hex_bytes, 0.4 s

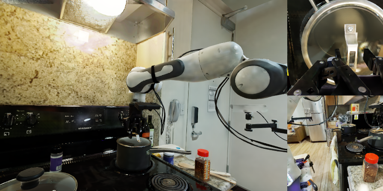R -38 194 751, -1 100 1, -78 -1 -62, 45. Camera 336, 0 -2 100, 100 -5 0

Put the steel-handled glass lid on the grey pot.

8097FD70A7FA807800650
